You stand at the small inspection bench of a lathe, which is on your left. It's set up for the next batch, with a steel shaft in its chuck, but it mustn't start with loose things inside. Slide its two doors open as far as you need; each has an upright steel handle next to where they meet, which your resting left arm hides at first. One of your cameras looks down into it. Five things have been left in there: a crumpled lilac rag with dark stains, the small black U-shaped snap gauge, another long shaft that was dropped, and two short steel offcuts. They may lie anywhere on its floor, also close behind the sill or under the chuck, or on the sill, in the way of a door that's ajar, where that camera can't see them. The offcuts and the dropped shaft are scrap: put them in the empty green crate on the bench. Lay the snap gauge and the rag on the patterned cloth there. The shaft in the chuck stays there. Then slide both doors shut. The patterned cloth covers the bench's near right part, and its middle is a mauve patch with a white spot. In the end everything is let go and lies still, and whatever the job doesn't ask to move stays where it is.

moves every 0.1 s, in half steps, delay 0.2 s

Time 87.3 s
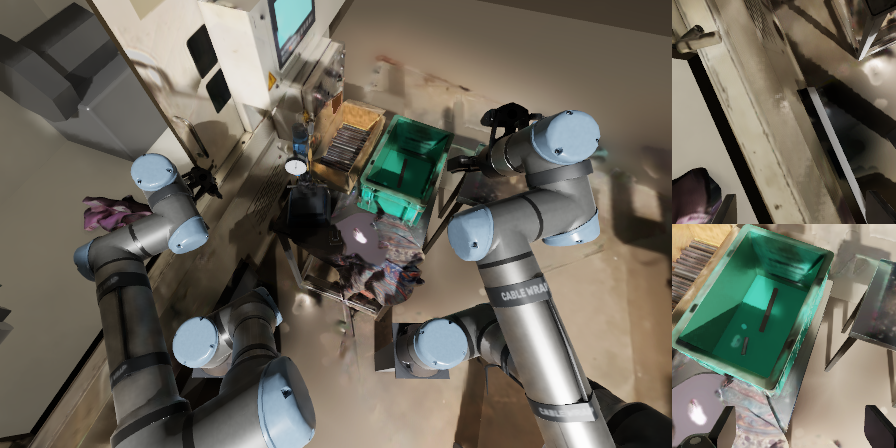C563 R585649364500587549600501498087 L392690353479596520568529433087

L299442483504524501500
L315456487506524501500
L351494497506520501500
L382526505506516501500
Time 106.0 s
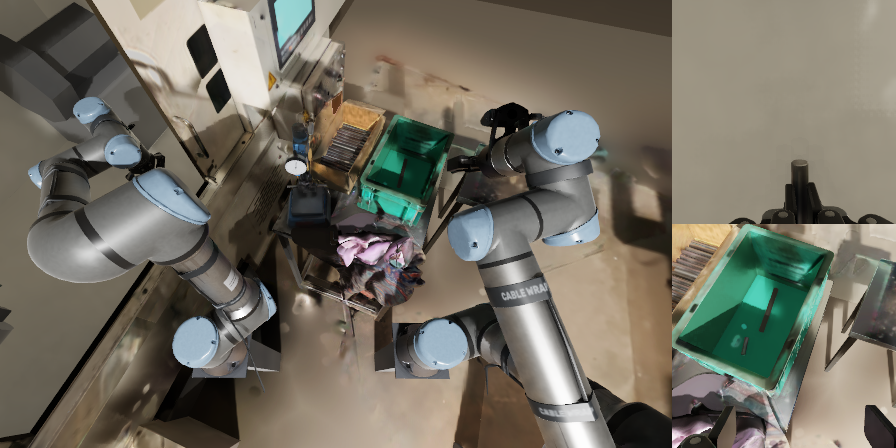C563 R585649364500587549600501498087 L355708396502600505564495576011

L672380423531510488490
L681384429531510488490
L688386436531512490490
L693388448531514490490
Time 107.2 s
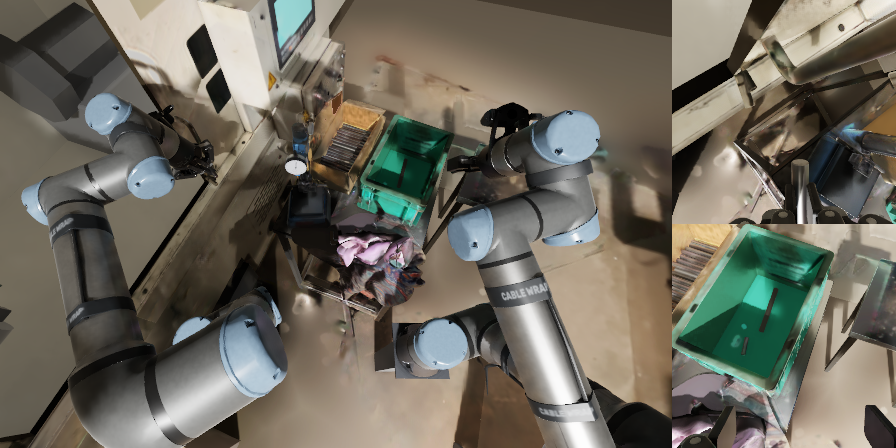C563 R585649364500587549600501498087 L421668380521592532578464551011

L719426519505568497490
L720438523505570497490
L724446526503570497490
L725462530500568498490
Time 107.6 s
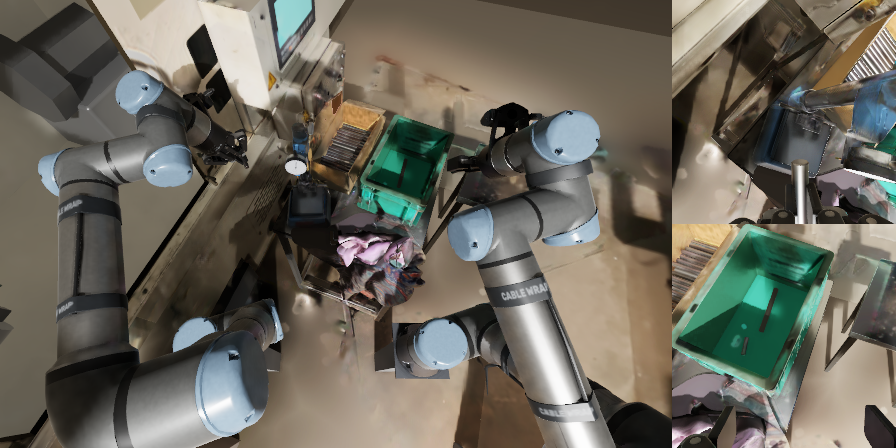C563 R585649364500587549600501498087 L447659382531591528588462528011

L726474534500566498490
L725494538498562502490
L724510542495560503490
L719534545495554505490
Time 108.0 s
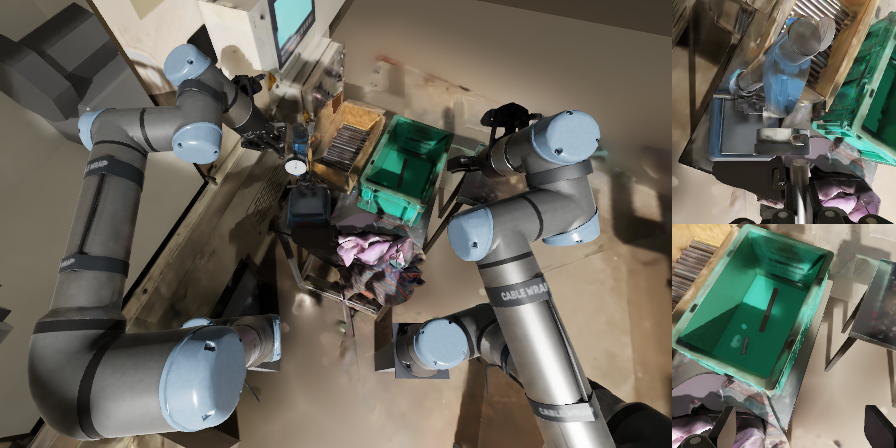C563 R585649364500587549600501498087 L473655386538591518592461502011

L715552546494550509490
L706572549493544513490
L700586549495540515490
L694602550496534518490
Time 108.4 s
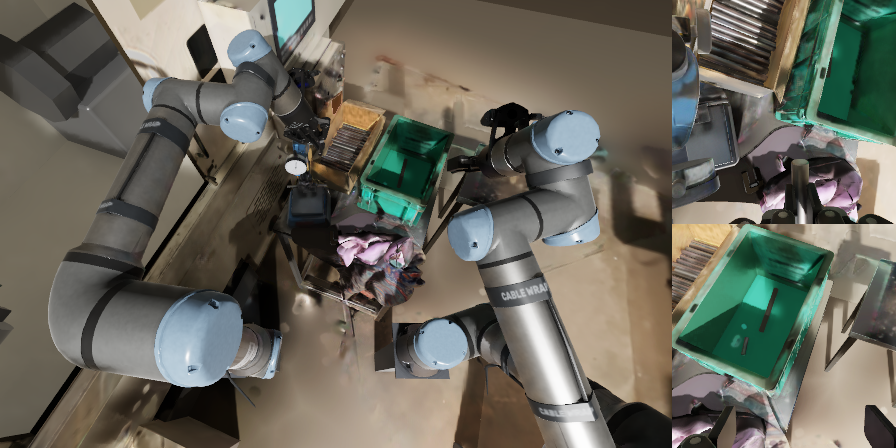C563 R585649364500587549600501498087 L499660392538592507591463482011

L688612551498530520490
L679624551499526522490
L675632552501522523490
L665640550503518525490
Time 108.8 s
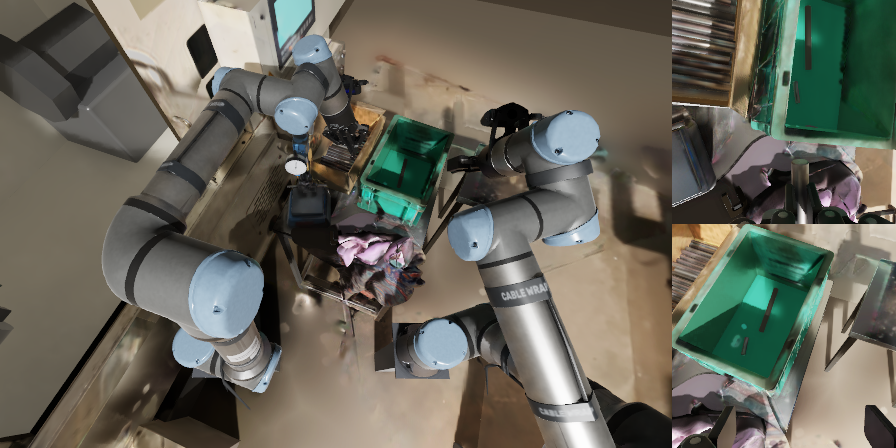C563 R585649364500587549600501498087 L522673399531595500591470470011

L659648551505516526490
L648660546505512526490
L638668544504510528490
L623680539504508528490
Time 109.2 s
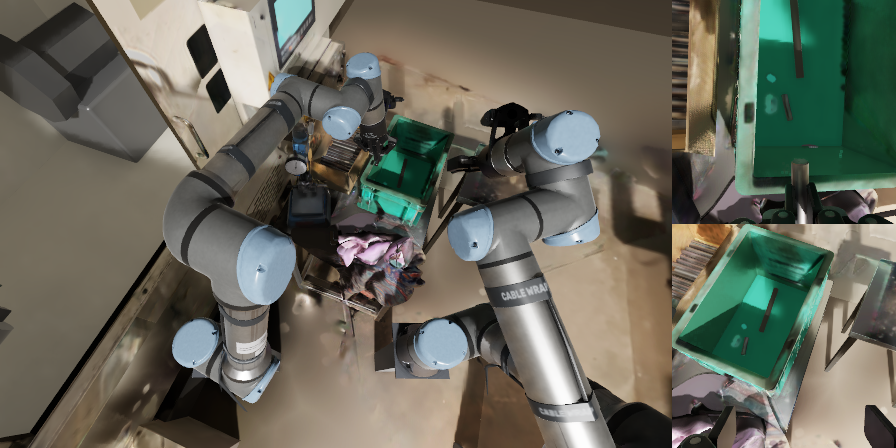C563 R585649364500587549600501498087 L541690405521598499591480463011

L611688534502506527490
L594696529503504525490
L581702522501502525490
L562690515502502521490
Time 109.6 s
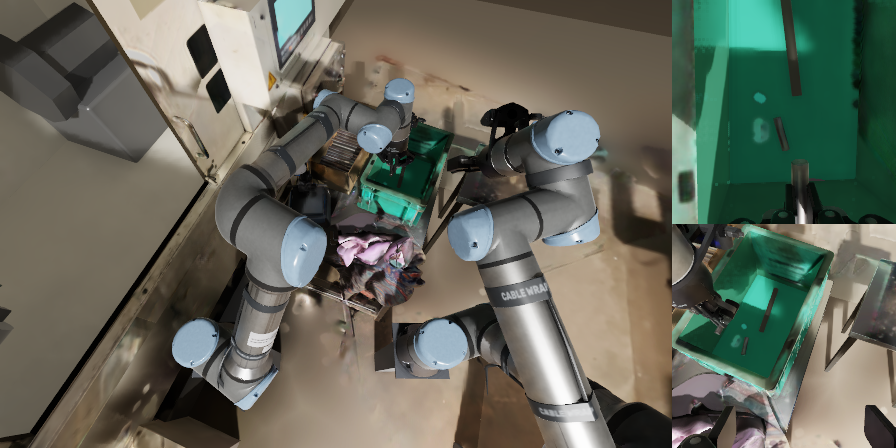C563 R585649364500587549600501498087 L555713410510600500591491460011

L547678510501500516490
L532646505502500511490
L520618502501500506490
L512588501
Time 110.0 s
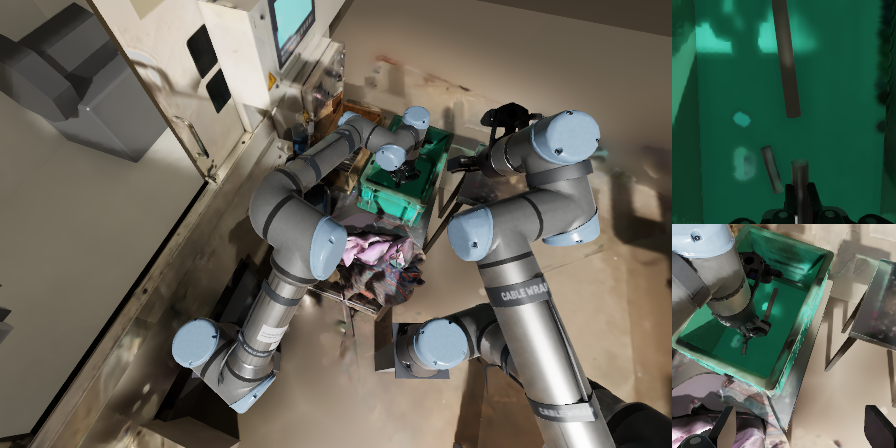C563 R585649364500587549600501498087 L562736412501600500591499459011

L507566497
L505550497
L503538497
L503526497500500500519
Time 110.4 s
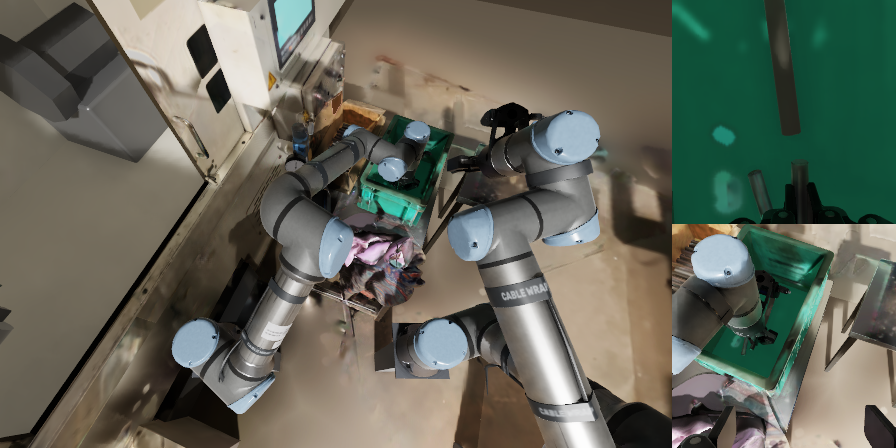C563 R585649364500587549600501498087 L563746412500600500591500459011

L503516497500500500519
L502508498500500500519
L502504498500500500519
L502500498500500500513
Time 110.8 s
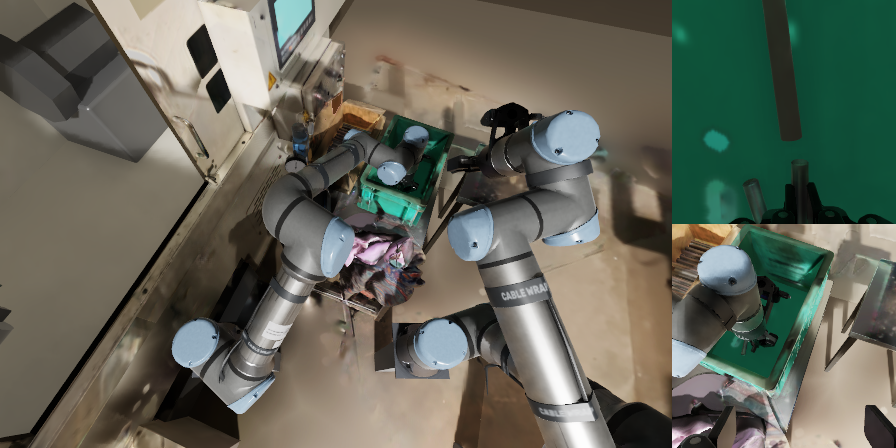C563 R585649364500587549600501498087 L564749412500600500591500459016

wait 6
L500486502
L500474502
L498440502
L496406501502502500500
